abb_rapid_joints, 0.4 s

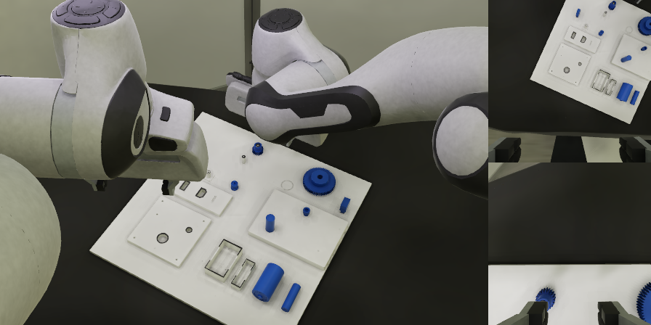R joints 2 55 32 -85 -36 130 115, 634 72 65, 2 -1 -100, -41 -91 0, 38. L joints 1 -37 0 -159 -1 121 46, 329 251 302, -1 -1 -100, 1 -100 1, 78. Camera -125 64 955, 61 5 -79, 9 -100 0
T_ROB_R: MoveAbsJ [1.5,54.8,32.0,-85.0,-35.8,130.2,115.4], vmax, fine, tool0;
T_ROB_R: g_MoveTo 38.3;
T_ROB_L: MoveAbsJ [0.8,-37.4,-0.1,-159.0,-1.0,120.9,45.8], vmax, fine, tool0;
T_ROB_L: g_MoveTo 77.9;

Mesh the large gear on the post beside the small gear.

T_ROB_R: MoveAbsJ [-7.5,45.0,33.8,-103.4,-35.4,137.1,114.9], vmax, fine, tool0;
T_ROB_R: g_MoveTo 52.4;
T_ROB_L: g_MoveTo 78.0;
